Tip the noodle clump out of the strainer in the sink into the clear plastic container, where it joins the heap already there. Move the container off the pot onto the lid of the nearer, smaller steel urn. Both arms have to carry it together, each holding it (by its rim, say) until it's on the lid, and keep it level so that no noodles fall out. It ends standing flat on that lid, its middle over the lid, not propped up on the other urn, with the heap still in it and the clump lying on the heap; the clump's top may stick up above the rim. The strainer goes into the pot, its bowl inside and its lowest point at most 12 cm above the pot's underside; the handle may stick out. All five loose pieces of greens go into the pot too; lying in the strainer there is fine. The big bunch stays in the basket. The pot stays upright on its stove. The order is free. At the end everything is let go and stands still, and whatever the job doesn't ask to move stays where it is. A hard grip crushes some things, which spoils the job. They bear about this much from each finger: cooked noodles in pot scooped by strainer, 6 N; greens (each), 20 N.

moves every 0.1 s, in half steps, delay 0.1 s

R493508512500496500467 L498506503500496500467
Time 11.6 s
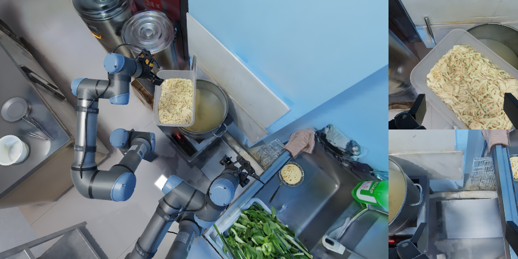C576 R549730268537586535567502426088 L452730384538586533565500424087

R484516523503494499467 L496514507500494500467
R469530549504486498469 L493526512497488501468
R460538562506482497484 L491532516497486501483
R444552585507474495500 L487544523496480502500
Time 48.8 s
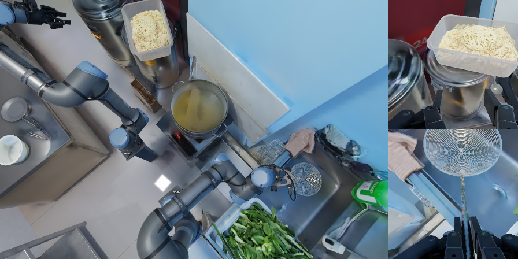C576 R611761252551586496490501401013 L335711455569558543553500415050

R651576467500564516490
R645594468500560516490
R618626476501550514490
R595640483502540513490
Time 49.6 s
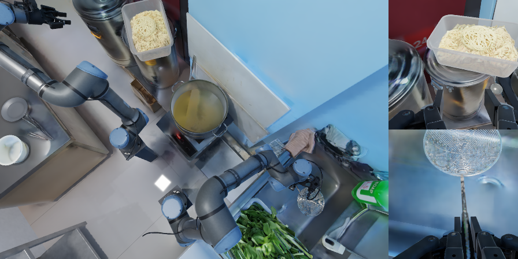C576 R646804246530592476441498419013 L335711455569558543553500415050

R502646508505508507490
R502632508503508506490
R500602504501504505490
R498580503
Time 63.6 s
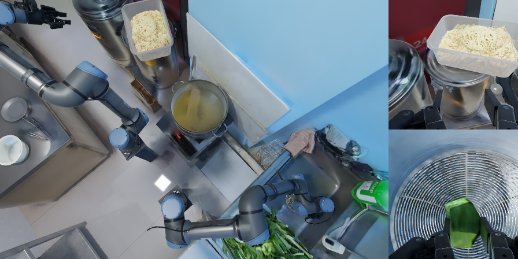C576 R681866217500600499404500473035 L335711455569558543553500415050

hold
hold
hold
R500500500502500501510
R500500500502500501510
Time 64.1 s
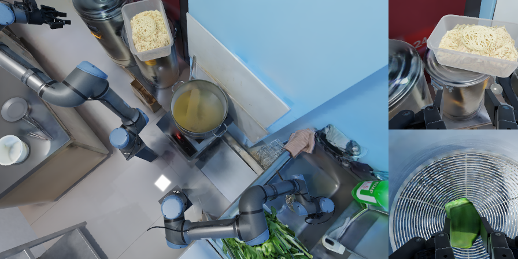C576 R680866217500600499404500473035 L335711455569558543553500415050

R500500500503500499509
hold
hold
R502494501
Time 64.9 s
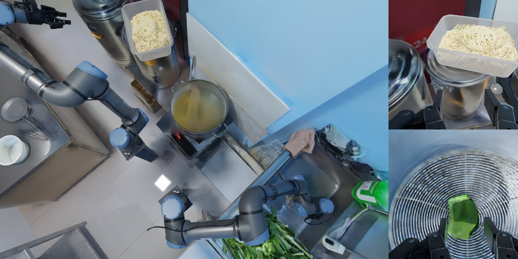C576 R680866217500600500404500473045 L335711455569558543553500415050

R498484499
R497466501
R492430502
R489406503
R477370508497496501500
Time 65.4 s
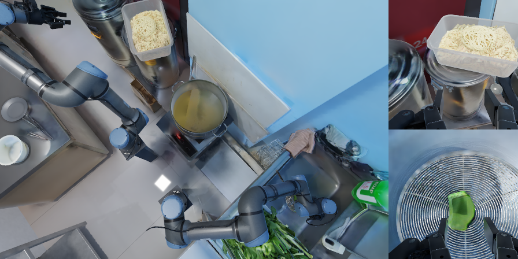C576 R679856217500600501404500473045 L335711455569558543553500415050

R466352511498494499500
R445340515497486498481
R429344515498484496481
R405352521493474496482
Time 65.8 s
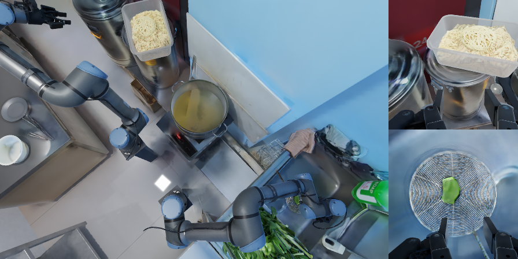C576 R671828219501600499406501466028 L335711455569558543553500415050

R392360523494470494500
R372372526492464493500
R366378524493462492500
R354390517491460492500
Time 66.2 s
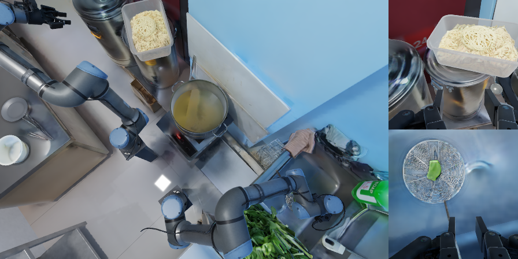C576 R649803223506600496415503448026 L335711455569558543553500415050

R351398511491458492500
R341418491491460492500
R336434477493460492500
R335460453493464492500
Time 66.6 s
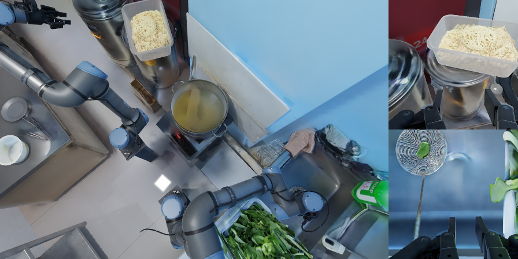C576 R620787222513599493431503427026 L335711455569558543553500415050

R338476441493464492500
R346502423492468493500
R351514414494472494500
R355526407493474496500
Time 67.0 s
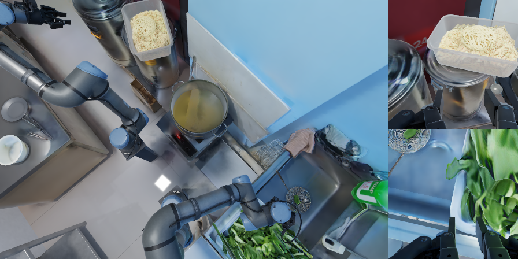C576 R591785210519598492448503415026 L335711455569558543553500415050

R353528406496474495500
R366532411496476495500
R380534417496480495500
R419552440497486498500
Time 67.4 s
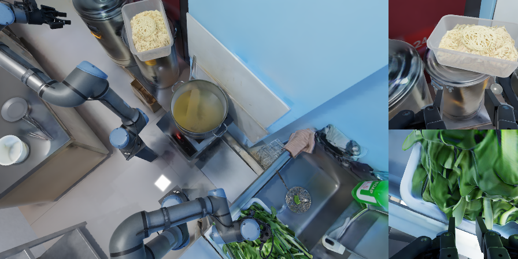C576 R566790193523597493462502408026 L335711455569558543553500415050

R453566457497490498500
R493580480
R508584486
R516568493
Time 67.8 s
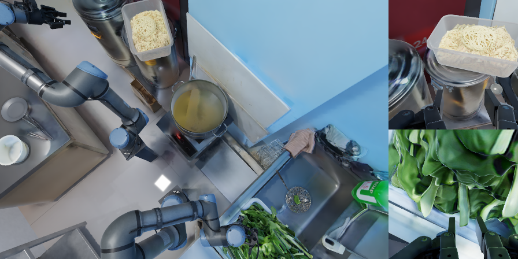C576 R562803188525597492466501406026 L335711455569558543553500415050

R510552494
R504524500
R500514500
hold
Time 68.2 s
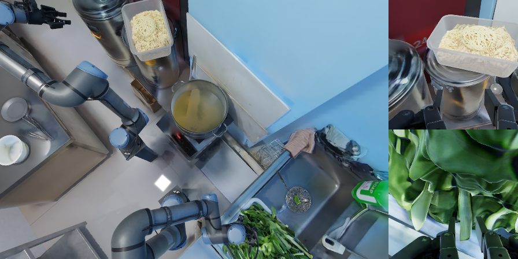C576 R563809187525597492466501406026 L335711455569558543553500415050

hold
R498508499500500504500
R499516497499500509500
R501520498499500509500
R504520498500500507500
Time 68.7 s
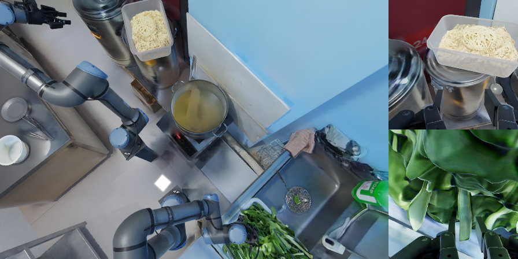C576 R563811187521597492466500406025 L335711455569558543553500415050

R503518499
R504518498
R503512499
R500506500
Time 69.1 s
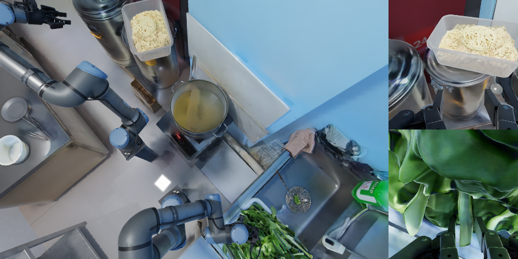C576 R564814186520598492466499406025 L335711455569558543553500415050

R498502499500500500490
R498502499500500500490
R500502500500500500490
hold
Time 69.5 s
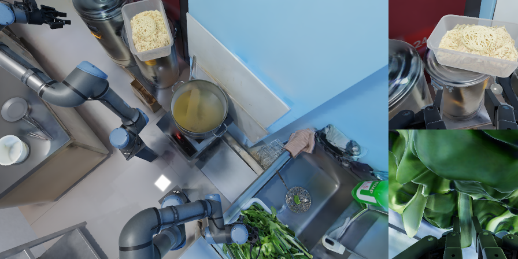C576 R564814186520598492466500406015 L335711455569558543553500415050

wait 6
R497490501
R495480501
R495460504
R494448506
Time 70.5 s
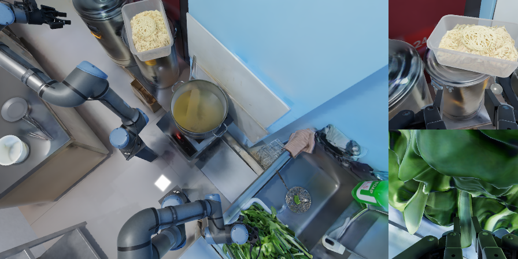C576 R563811187519598492466499406015 L335711455569558543553500415050

R503438511
R508436514
R514448512
R508462509
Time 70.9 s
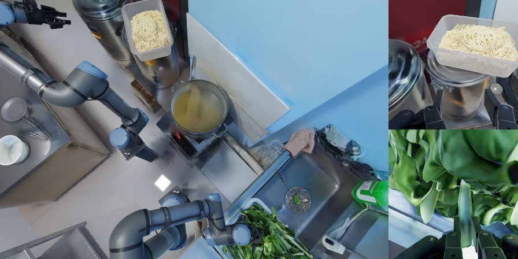C576 R564800189519598492466500406015 L335711455569558543553500415050

R505482503
R503490502
hold
hold
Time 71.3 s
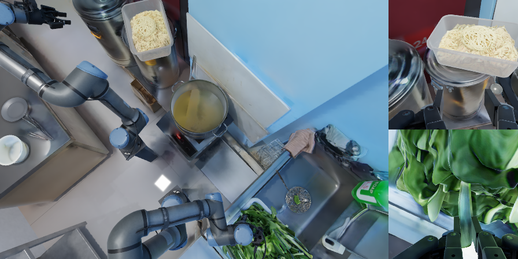C576 R565798190520598492466500406015 L335711455569558543553500415050

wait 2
R512496507
R523492516500502500500
R547484534501504503500
R564478546502506504500
R594470566501506505500
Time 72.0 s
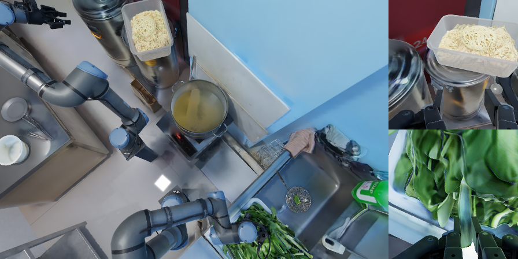C576 R572795195518598492464500407015 L335711455569558543553500415050

R610464577504506505500
R632458592503508506500
R640458597505510507500
R652472597505510507500
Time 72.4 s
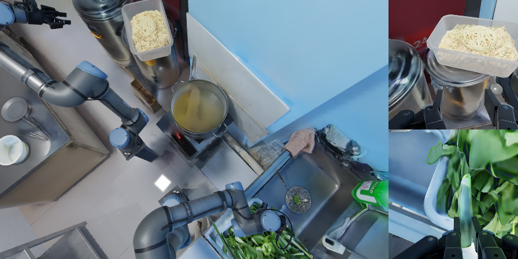C576 R595788210514599494459500409015 L335711455569558543553500415050

R656486590505510507500
R663514573505510507500
R669534563504512509500
R668568541504512509500
